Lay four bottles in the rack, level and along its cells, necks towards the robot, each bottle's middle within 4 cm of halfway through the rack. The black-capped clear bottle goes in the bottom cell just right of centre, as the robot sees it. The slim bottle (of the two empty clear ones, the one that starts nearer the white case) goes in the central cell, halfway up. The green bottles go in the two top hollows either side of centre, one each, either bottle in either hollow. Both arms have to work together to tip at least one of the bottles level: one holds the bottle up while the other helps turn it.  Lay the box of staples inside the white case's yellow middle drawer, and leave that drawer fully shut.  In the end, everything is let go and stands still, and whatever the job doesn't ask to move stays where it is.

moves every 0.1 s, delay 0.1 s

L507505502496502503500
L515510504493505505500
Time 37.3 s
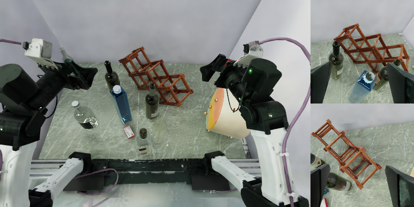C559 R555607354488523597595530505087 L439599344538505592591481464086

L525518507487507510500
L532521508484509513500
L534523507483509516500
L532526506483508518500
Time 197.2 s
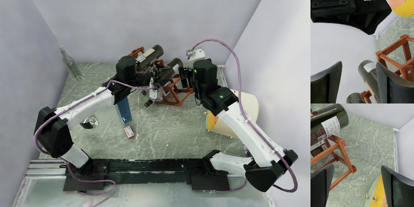C559 R545630369507533594595468504073 L519631366597511520499590456053

R521507492489509509500 L528515497499498504490
R526506491488511510500 L534516494498498505492
R521505493490509508500 L529511494499500503500
R519508492490509508500 L528513494499499504500
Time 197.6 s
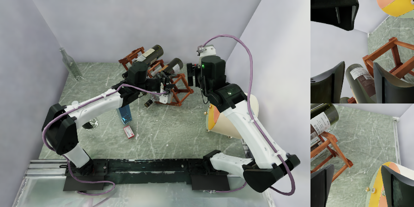C559 R552629368512539591597476498073 L526639364596519522494587452043

R519510492489509509500 L528513495500498503500
R524510491488511510500 L534517492499498504500
R520507493490510508500 L529512492
R518508492489509508500 L528514493499499503500
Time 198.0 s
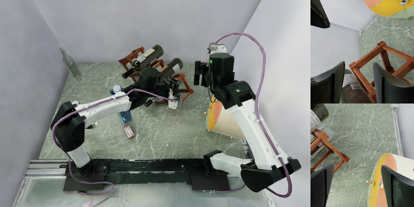C559 R559629366516545588598485490073 L534648362594526523489585449043

R518510491488509509500 L528512494499498503500
R524510490487512510500 L534515491499498503500
R519509491489510508500 L529511491
R517510489489509509500 L528515491498498502500
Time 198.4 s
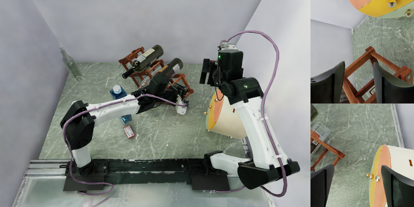C559 R565629365520552583598492482073 L541656359591533525484583447043

R517510488489509509500 L528515493498497502500
R522509488488512511500 L534517492498497501500
R517508490490509508500 L529512491
R508509493491506506500 L529515492498498501500
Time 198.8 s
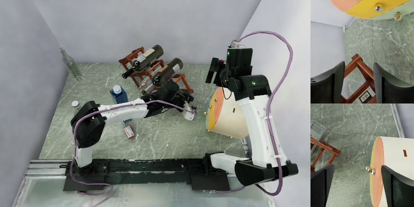C559 R572629363522559578596499473073 L548665356588539527481581444043

R501510494493502503500 L530513495499497500500
R500508496494502502500 L535512495499497500500
R501506497495502501500 L531512493
R502505498496502501500 L528510494499499499500
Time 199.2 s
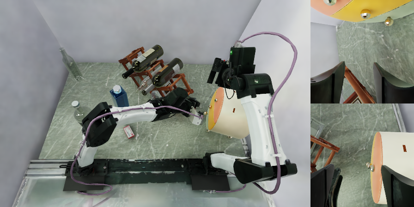C559 R572631362522562575596501471073 L555673354585544530479579443043

R502504498496502500500 L524505498
R502503499 L525499501500500496500
R502501499 L524498499500500496500
L523497498499501496500
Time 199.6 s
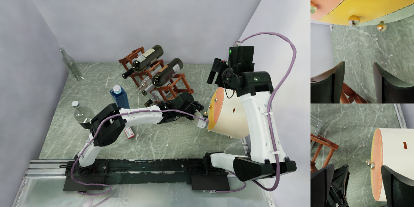C559 R572632361522565573595501470073 L560678354583547531478578442043

L521496496499501496500
R502499500 L519495496499502496500
R502499500 L518495497499502496500
R501499500 L518496497499502496500
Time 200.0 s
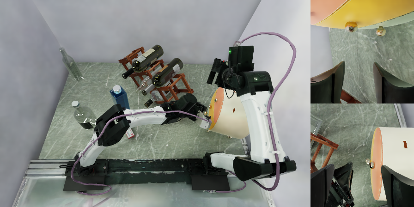C559 R572632361522566572595501470073 L563680354582548532478578441043

L518496496499502496500
L516495495500502496500
L514493495500502496500
L513490495500503496500
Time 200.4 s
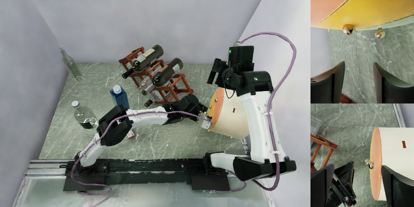C559 R573632361523566572595500469073 L564682355581548532478577441043

L512489496500503495500
L512489497500503495500
L512490497500503495500
L511491497500502496500
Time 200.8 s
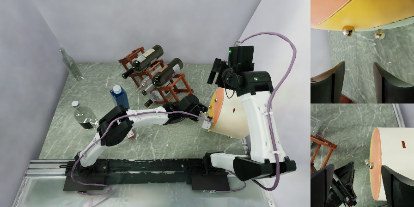C559 R573632361523565572595500469073 L565682355582548532478578441043

L509492496499502496500
L506494496499502497500
L504496497
L502497499
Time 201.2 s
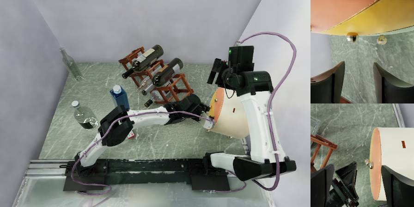C559 R573632361523565572595500469073 L567680354583546531479578441043

L501498501
hold
hold
hold
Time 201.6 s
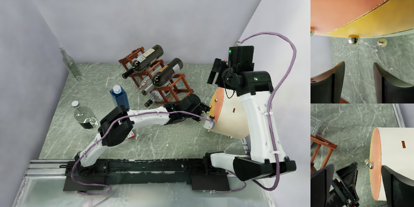C559 R573632361523565572595500469073 L568680353584545530479578441043

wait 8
L506499502
L512498502
L517498503500501500500
L517502500
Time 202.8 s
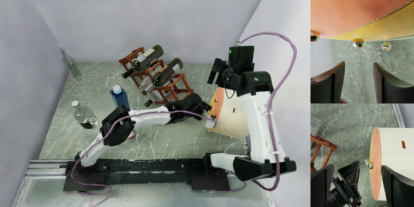C559 R573632361523565572595500469073 L571678355585543531481579442043

L516508499499501504500
L517513498499501504500
L516516497498501505500
L514518498498501505500
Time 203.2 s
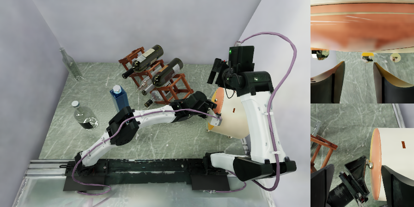C559 R573632361523565572595500469073 L577678357586541531482580442043

L509514497498501504500
L503509496499500504500
L499507494499500504500
L499503494499500503500
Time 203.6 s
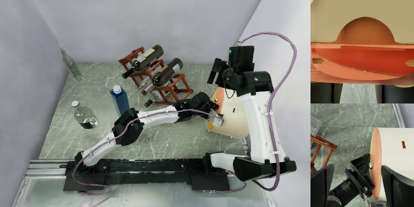C559 R573632361523565572595500469073 L580681358585543530481579442043

L499503494
L499503495
L499503496499500502464
L499501497499500502464
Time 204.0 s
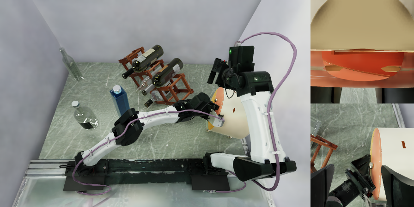C559 R573632361523565572595500469073 L580682357585544530479579442038

L499499499500500501475
L500499499500500500488
L500499498500501500487
L500499499500501500487
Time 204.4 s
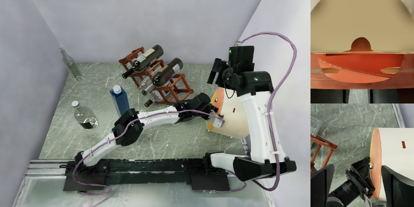C559 R573632361523565572595500469073 L580682357584545530479578441021

L496494502500501498490
L492489506501501497490
L486488510502501497490
L481487514502501497490
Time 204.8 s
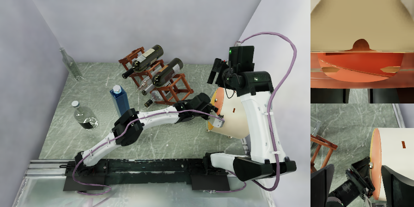C559 R573632361523565572595500469073 L579682357584545530479578442021

L477487513502501497490
L476487511502502497490
L475487511502501497490
L477487510502501497490
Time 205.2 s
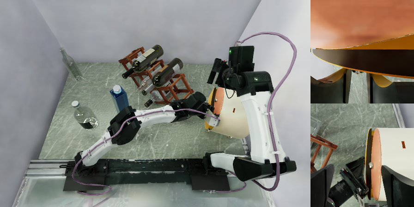C559 R573632361523565572595500469073 L575682358584545530479578442021

L480488509502501498490
L484490506
L487492504501501499490
L488494502
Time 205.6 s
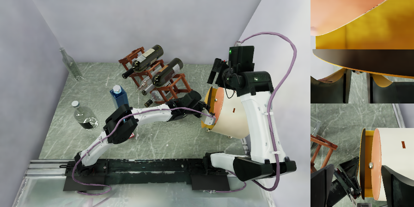C559 R573632361523565572595500469073 L570682359584545530479578441021

L488497500500501500490
L488499499
L489499500
L490499501
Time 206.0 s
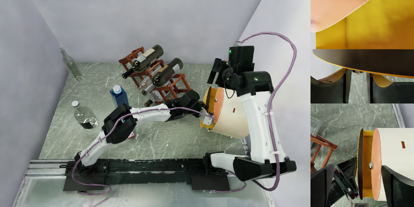C559 R573632361523565572595500469073 L569682360584544530479578441021

L491499501
L492499501
L492499501
L493499500
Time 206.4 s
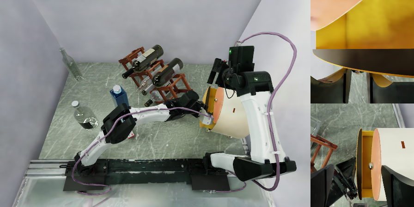C559 R573632361523565572595500469073 L568682360584544530480578441021

L496499499
L498499499
hold
hold
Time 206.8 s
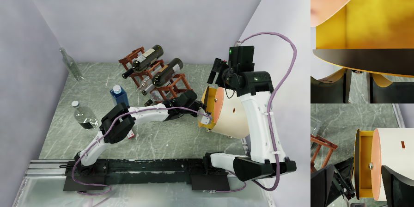C559 R573632361523565572595500469073 L566682360584544530480578441021

L501499498
L501499498
hold
hold
L500499500500500501520
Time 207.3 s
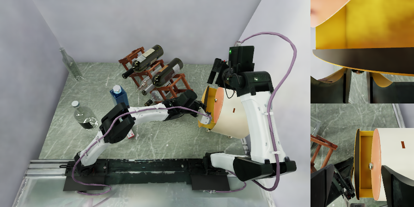C559 R573632361523565572595500469073 L566682360585544530479578441021

L499499500500500501520
L500499500500500501518
L501494503
L502491504502498498500
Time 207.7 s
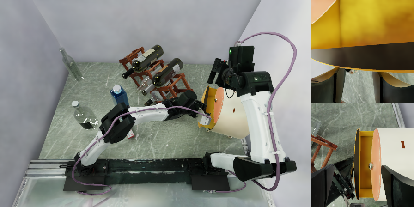C559 R573632361523565572595500469073 L566684359584547527476576440040

L502491505502498498500
L502491504502498498500
L502491504502498498500
L502491504502499498500
L497486496
L492481488
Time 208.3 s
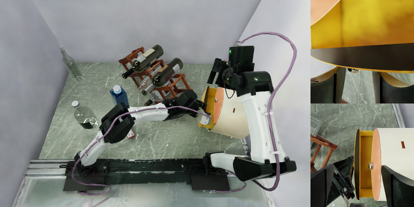C559 R573632361523565572595500469073 L566683360584547528477577440040

L487478480
L484480473
L483488472
L482495476498500502500
